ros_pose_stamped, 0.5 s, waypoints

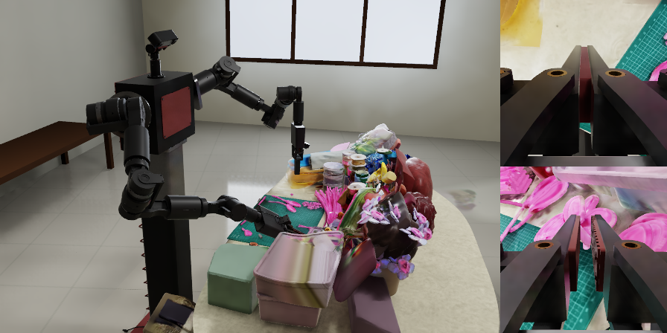R 582 -152 50, 57 62 -54, 50 -78 -37, 9. L 428 343 109, 1 0 -100, 50 -87 1, 0. Camera 939 -1677 888, -32 88 -34, 94 34 0
right_pose: {position: {x: 0.5822, y: -0.1524, z: 0.0497}, orientation: {x: -0.863, y: -0.162, z: -0.384, w: 0.286}}
right_gripper: {position: 0.0086}
left_pose: {position: {x: 0.4282, y: 0.3431, z: 0.1094}, orientation: {x: 0.966, y: 0.258, z: 0.006, w: 0.002}}
left_gripper: {position: 0.0000}

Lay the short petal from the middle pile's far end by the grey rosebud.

right_pose: {position: {x: 0.5646, y: -0.1603, z: 0.0633}, orientation: {x: -0.864, y: -0.164, z: -0.384, w: 0.281}}
right_gripper: {position: 0.0057}
left_pose: {position: {x: 0.4285, y: 0.3432, z: 0.1095}, orientation: {x: 0.967, y: 0.256, z: 0.005, w: 0.000}}
